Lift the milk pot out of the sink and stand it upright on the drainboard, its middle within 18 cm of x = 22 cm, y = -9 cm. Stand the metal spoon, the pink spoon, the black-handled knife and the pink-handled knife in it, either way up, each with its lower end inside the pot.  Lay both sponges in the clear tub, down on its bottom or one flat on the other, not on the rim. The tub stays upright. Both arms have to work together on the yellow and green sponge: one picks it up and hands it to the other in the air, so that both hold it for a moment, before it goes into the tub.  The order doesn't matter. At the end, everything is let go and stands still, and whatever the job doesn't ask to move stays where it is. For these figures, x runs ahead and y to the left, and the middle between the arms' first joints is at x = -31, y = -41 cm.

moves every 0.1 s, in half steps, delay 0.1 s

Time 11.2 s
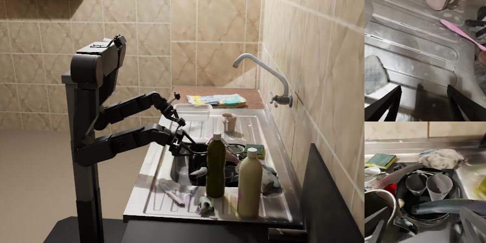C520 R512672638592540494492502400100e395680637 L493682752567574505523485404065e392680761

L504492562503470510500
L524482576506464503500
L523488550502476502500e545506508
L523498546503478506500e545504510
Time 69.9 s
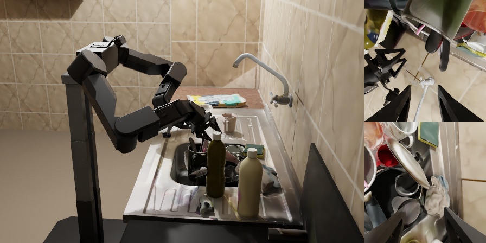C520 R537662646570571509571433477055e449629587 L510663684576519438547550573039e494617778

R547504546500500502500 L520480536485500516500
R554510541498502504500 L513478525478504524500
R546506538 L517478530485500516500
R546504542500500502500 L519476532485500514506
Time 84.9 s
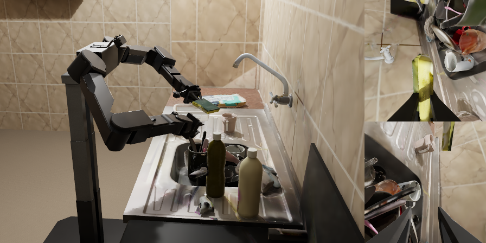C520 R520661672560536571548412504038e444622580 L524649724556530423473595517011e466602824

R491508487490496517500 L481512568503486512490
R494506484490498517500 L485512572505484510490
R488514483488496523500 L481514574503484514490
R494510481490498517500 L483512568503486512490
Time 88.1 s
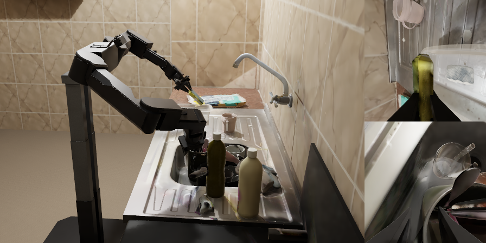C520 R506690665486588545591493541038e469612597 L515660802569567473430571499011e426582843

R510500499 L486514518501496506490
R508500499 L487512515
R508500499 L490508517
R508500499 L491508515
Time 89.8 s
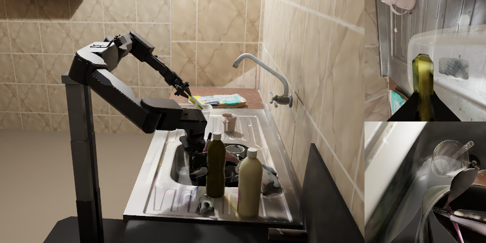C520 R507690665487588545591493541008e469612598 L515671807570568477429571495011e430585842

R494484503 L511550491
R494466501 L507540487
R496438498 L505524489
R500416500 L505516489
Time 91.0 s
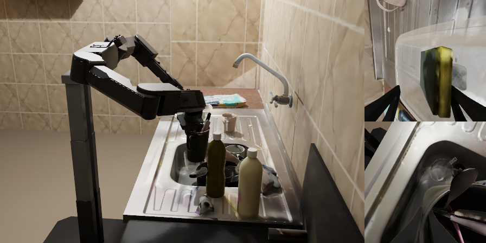C520 R505664666487588546593494537007e468596592 L517680806570567476430571495069e436590841

R499434526500512498494
R497452549500508498494
R505472566502508498494
R498488564
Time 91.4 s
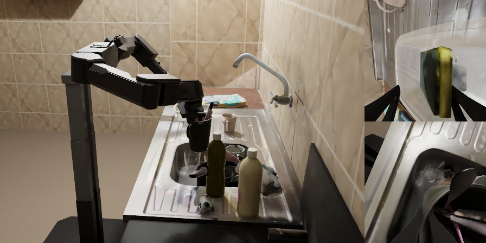C520 R507654671494589546596493526007e469587593 L517680806570567476430571496069e436590841

R495492569502500500494 L494494501
R505492570502508498494 L488486503
R503492572502504500494 L485482508
R500492576502502502494 L481478508
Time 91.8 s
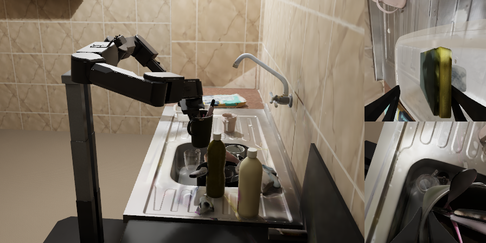C520 R509654684497589546598493520007e474588600 L516680806570567476430571496069e436590841

R506494578500506500494 L480474516
R507496572502508500494e526518544 L479474514
R505496572502506500494e525522544 L481472512
R508496578504510502494 L481470510
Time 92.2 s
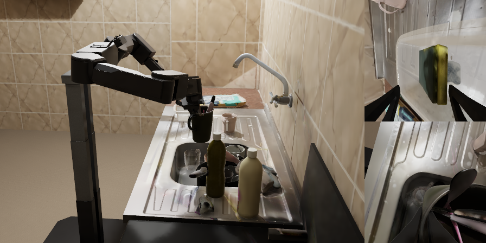C520 R511654698500589545599492515007e481589610 L513677807570568476430571496069e433587841

R508498578504508502494 L483468510
R508496578504508502494 L485460512
R512496575504510502494 L487450513
R511496571504508502494 L493444515
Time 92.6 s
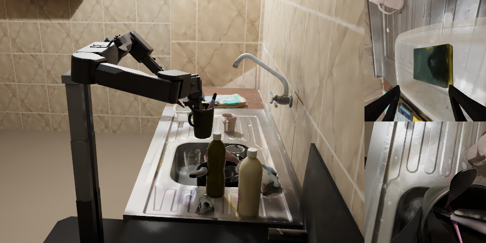C520 R513654712504589545599492508007e485591620 L508675808568569476428569496069e429584842

R509496573504508502494 L495436515
R512496577504510502494e516530557 L493434513500500498500
R509496573504510502494e514532555 L495432515
R507502574506510503494 L500426516499498494500
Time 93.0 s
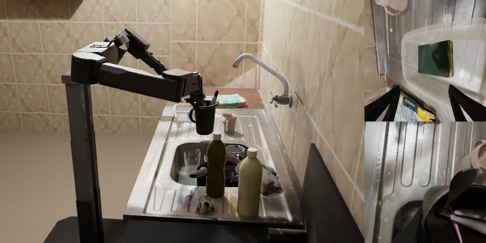C520 R516655725507589545600492501007e489594632 L506667811567570476427569498069e422579843

R510506563502508502494 L495432515
R514504555502508500494 L495434513
R508502539504506500494 L497448510498500496500
R505506528502506500494 L497454508
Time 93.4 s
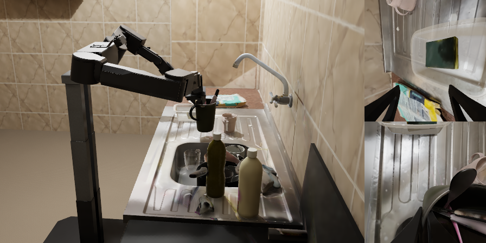C520 R517656737509589545600492495007e491597642 L505658813567570476427569498069e415575843

R504510524 L499456510
R503510526502502502494 L497456510
R498508524 L499460508
R500508518502504502494 L496464504
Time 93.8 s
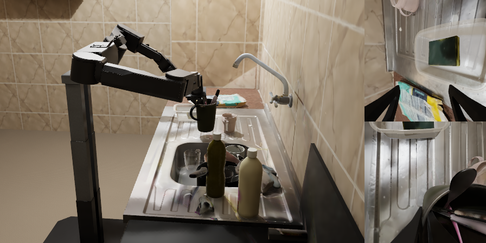C520 R518657741510589545599492493007e491598646 L504653814567570475427568498069e412574843

R502508516 L498464504500500496500e483480496
R500508516 L497466506e483480496
R500508518502502500494 L491476509
R497508514e499518508 L491480507
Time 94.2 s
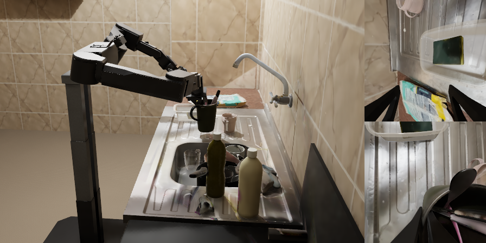C520 R519658744511588546599493490007e491600649 L505649815567570475428569499069e411572842

R495506509e498518504 L494482503
R495500507 L496484502
R499494506 L496484500
R501492506 L496484502
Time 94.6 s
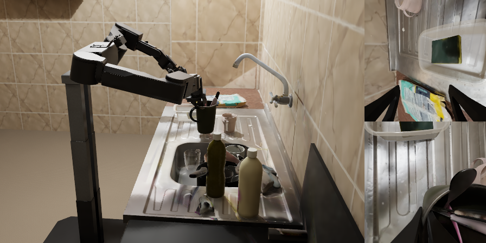C520 R519660744511589545599493490007e491602650 L504649815567570475427569499069e410571842

R501492506 L496484502
R498496504 L498488502
L500492500
L502494498
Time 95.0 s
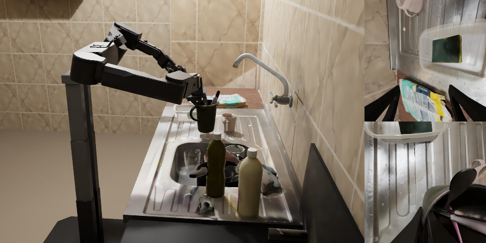C520 R519659745511588546599493489007e491602650 L504648816567570475428569498069e409571842

L502496500
hold
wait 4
R502512500
R500524500
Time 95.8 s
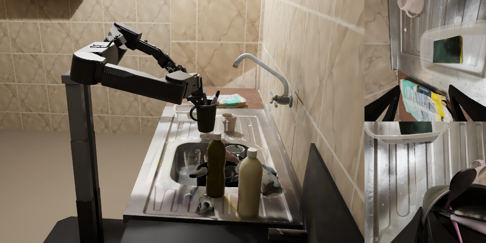C520 R519660745511588546599493490007e491602650 L504647815568569475428570498069e409571842

R498528498
R500528496
R502522496
R502516496
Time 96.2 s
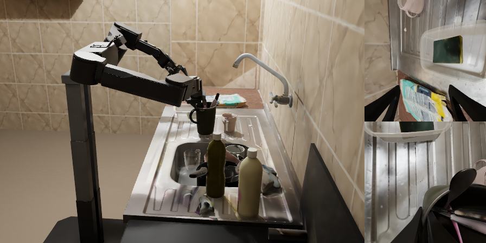C520 R518663745511588547599493490007e491604650 L504647815568569475428570498069e409571842

R502512496
R502510496
R502508496498500500528
R500506498498500500528
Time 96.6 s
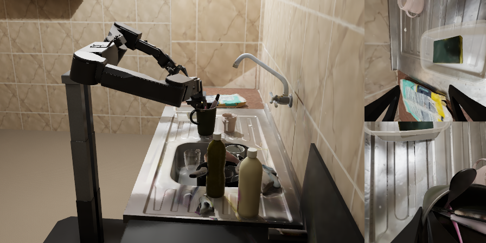C520 R519664745511588547599493490010e491605650 L504647815568569475428570498069e409571842

R500506498498500500522
R500506496
R501482490
R501460488
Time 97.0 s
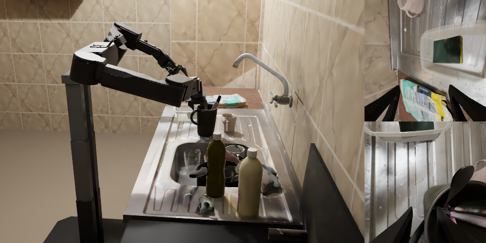C520 R519664746511588547599493490034e491604650 L504647815568569475428570498069e409571842

R501438488
R501426490
R497418488e501474474
R491410491e499474474
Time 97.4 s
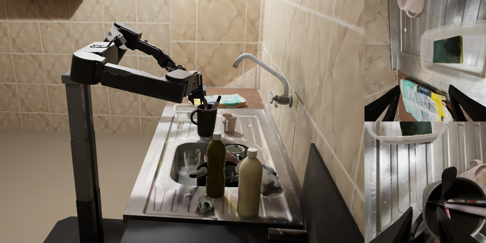C520 R519655743511589545599493490034e491599648 L504647815568569475428570498069e409571842

R485396495
R485388493
R491426495
R496470496
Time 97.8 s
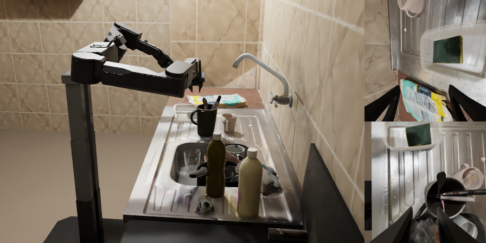C520 R517637743511588546599493489034e491593645 L504647815568569475428570498069e409571842

R495500494
R495502494
R495502494
R497502494
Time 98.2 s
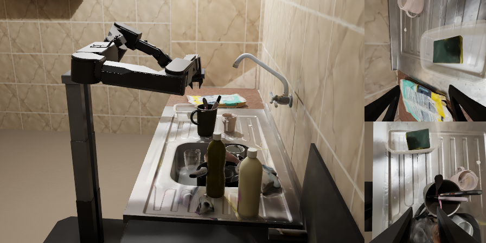C520 R517634743512588547599492490034e491591644 L504647815568569475428570498069e409571842

R498502496
R498502498
hold
hold
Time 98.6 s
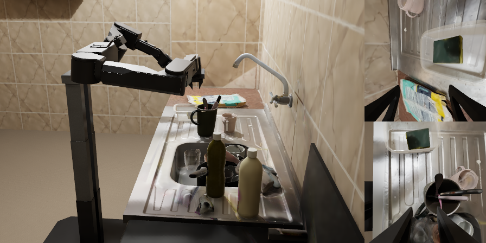C520 R516634742512588547599492490034e491591644 L504647815568569475428570498069e409571842

hold
hold
hold
hold
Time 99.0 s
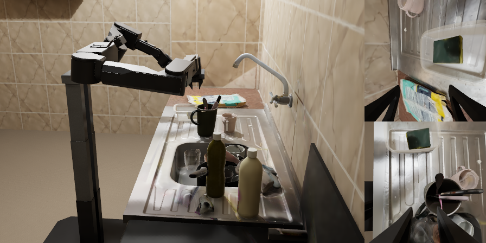C520 R516635742512588547599493490034e491591644 L504647815568569475428570498069e409571842

hold
hold
hold
hold
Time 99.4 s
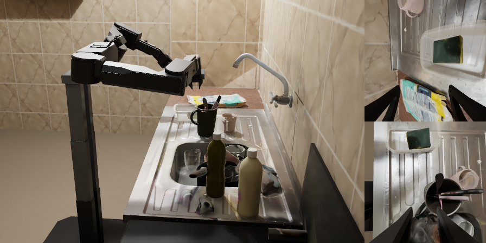C520 R516635742511588547599493490034e491592644 L504647815568569475428570498069e409571842

hold
hold
hold
hold
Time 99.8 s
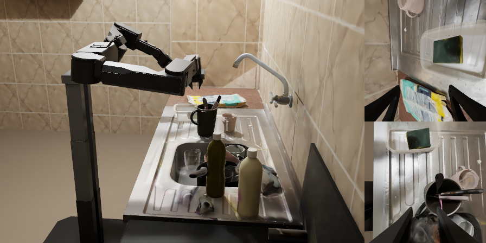C520 R516635742511588547599493490034e491592644 L504647815568569475428570498069e409571842

done
